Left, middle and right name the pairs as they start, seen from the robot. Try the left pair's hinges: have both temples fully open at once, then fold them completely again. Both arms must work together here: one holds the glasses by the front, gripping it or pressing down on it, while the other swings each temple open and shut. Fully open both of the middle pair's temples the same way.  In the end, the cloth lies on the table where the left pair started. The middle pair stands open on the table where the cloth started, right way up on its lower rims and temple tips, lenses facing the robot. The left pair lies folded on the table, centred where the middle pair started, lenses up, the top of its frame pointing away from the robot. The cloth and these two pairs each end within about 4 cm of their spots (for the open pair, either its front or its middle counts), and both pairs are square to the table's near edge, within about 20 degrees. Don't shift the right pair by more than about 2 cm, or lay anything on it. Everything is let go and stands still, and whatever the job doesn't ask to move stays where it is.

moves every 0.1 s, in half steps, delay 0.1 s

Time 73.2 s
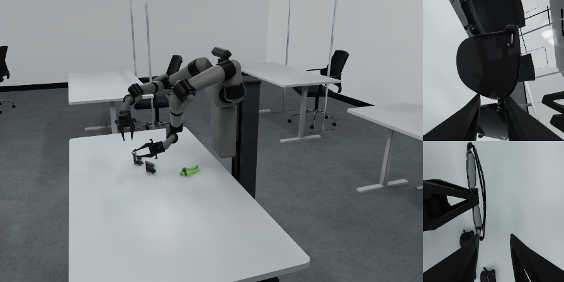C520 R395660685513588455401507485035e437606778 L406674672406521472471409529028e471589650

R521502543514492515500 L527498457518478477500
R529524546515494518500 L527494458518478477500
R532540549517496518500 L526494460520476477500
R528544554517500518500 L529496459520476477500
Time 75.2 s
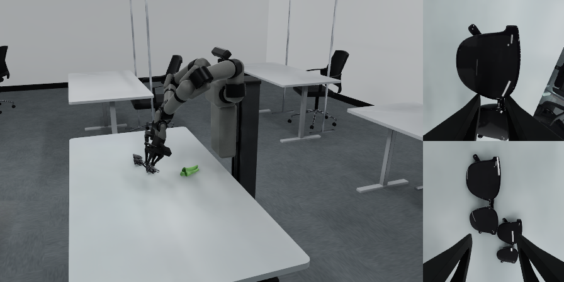C520 R417688716471595493407470477051e445607790 L426679650463588470429452448028e489573635

R509516486498500499500 L505502497510492497500
R508514488 L504502499510494497500
R508514488e492504485 L504504499508494496500
R507512485e491502482 L503504497508494496500
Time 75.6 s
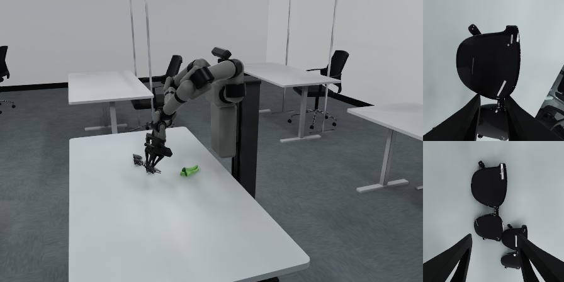C520 R418691715471596493407470478051e445610789 L427680649467590473430457443028e490573634

R507508485 L503502499508496496500
R504504487
R504504493
R504502495
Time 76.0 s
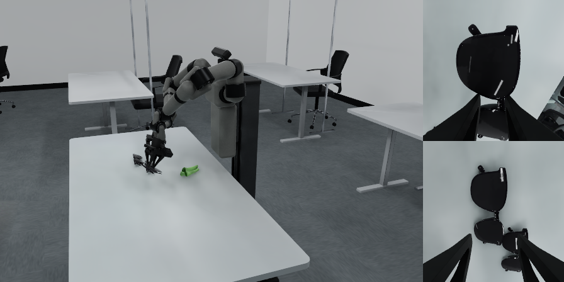C520 R418692713471595492407470478051e444611787 L428681649470592475430460440028e490573634

R504502495
R504502495
R503500497
hold
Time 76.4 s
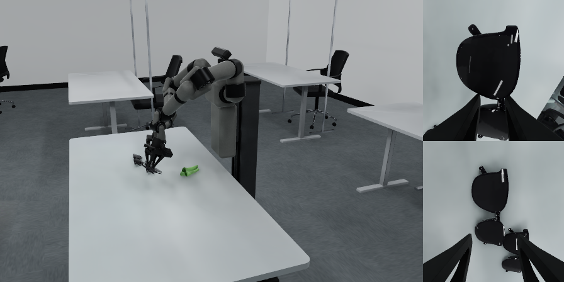C520 R419692713471595492407470478051e444611787 L428681649469592475431461440028e490574634

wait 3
R495520503500502500500
R487540506500504500500
R485552506
R487546502
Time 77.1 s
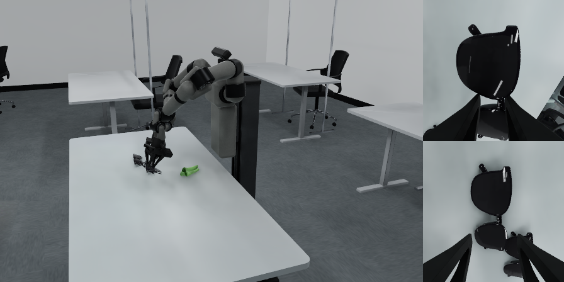C520 R418698714472596493407471478051e444614787 L427681649469592475431461440028e490574634

R489524496
R491518497
R489518494
R489520496
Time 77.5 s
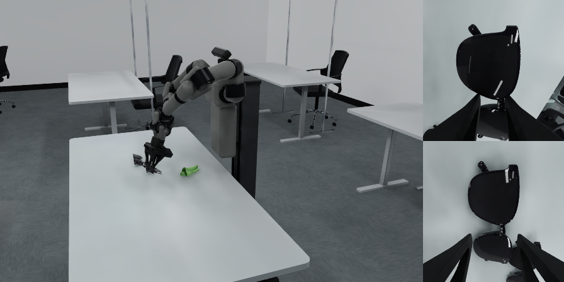C520 R416704714472596493407471478051e444617785 L427681649469592475431461440028e490574634

R491518495
R493508496
R494506498
R492508497
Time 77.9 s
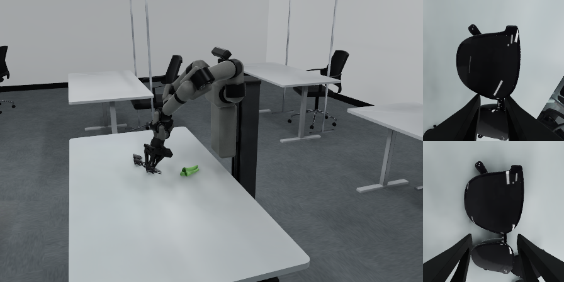C520 R415708714472596493407471478051e444619784 L427681649469592475431461440028e490574634

R492512497499502502495
R493510496499502502495
R493508496500502500492
R492506497500502500492
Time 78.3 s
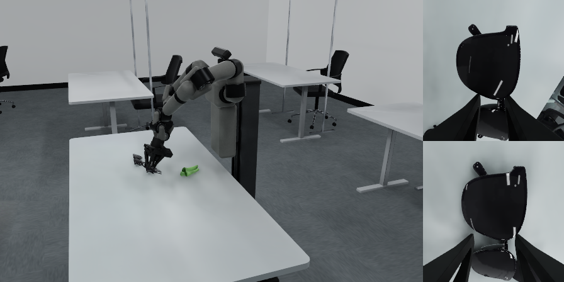C520 R414710714472596493407471479046e444621784 L427681649469592475431461440028e490574634

R494502498499502502494
R494498500
R497496501498502499492
R497496501498500499495
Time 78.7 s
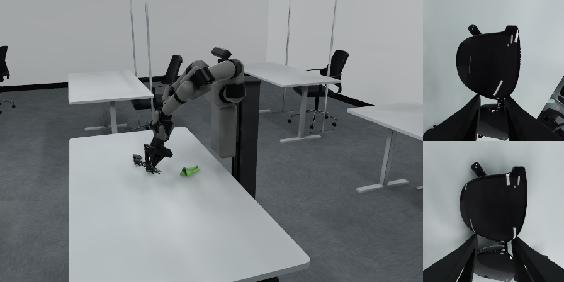C520 R414710714471596494407471479037e444621783 L427681649469592475431461440028e490574634

R498496499500500500492
R499498504500502500492
R497496503500502500492
R499498504500502500492
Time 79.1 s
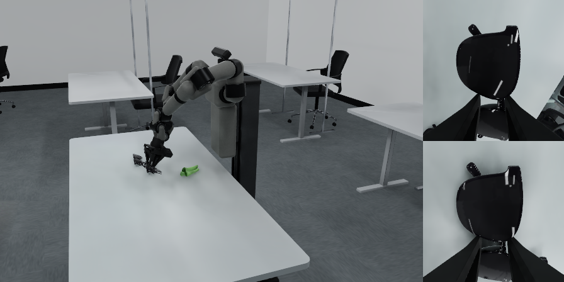C520 R414710713472596493407471479029e444621783 L427681649469592475431461440028e490574634

R499498504500500500495
R499498502500500500495
R502498501500500500506
hold
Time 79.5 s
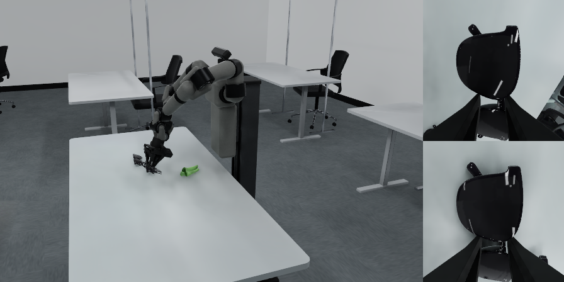C520 R414710713471596493407470479029e445621784 L427681649469592475431461440028e490574634

hold
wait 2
R494470500
R489440501
R484428499
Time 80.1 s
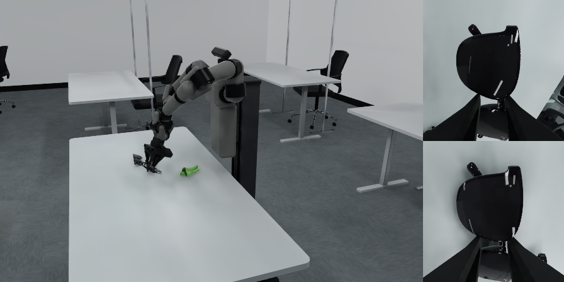C520 R414707713472596493407471479029e444619784 L427681649469592475431461440028e490574634

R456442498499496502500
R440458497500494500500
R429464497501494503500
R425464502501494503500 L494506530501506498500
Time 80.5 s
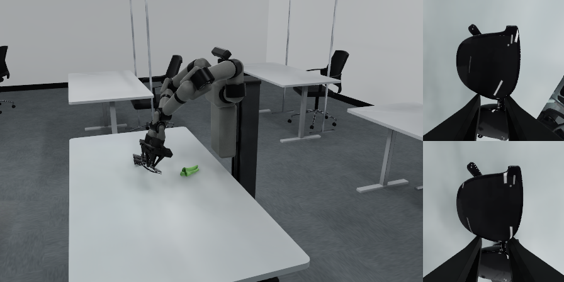C520 R407698713473596491407471477029e443611785 L427681649469592475431461440028e489574634

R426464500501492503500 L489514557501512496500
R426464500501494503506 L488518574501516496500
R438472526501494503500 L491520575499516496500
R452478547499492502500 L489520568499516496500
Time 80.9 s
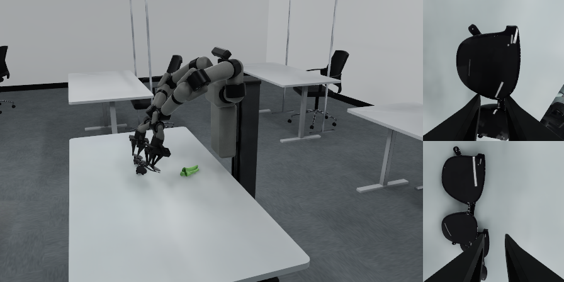C520 R394692713472596490408471472022e441604784 L425683659469593480426463444028e486576636

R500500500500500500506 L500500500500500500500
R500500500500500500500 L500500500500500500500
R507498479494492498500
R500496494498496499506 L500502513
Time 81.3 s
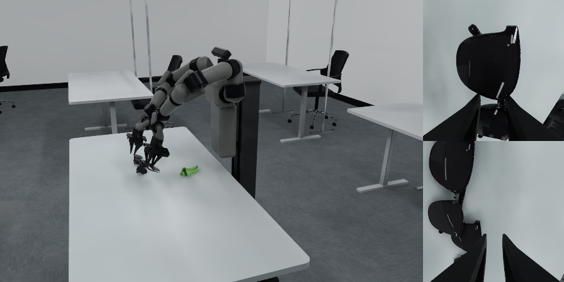C520 R392691716472595489409470471018e442602786 L424685663469593481425463445028e483578638

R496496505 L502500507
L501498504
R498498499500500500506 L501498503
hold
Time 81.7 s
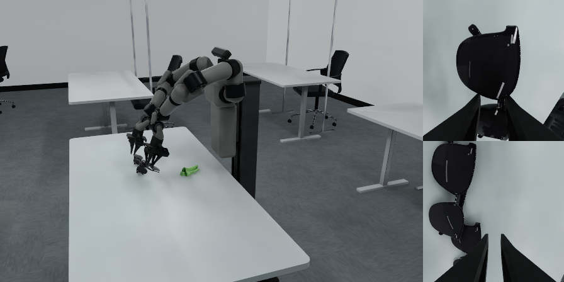C520 R392691716472595489409470470013e442602786 L424685664469593481424463446028e482578638

hold
R499498497500498500506
hold
hold
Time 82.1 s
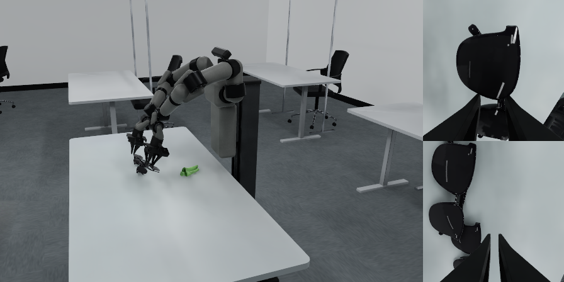C520 R392691716473595488409470470008e442602786 L424685664469593481424463446028e482578638

R499498502500500500506
hold
hold
R500498500500500500506
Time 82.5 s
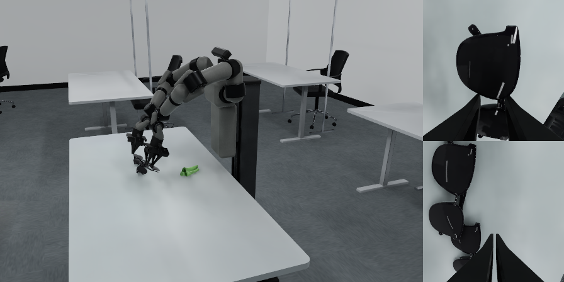C520 R392691716473595488409470470003e442602786 L424685664469593481424463446028e482578638

hold
hold
R500498500500500500506
hold
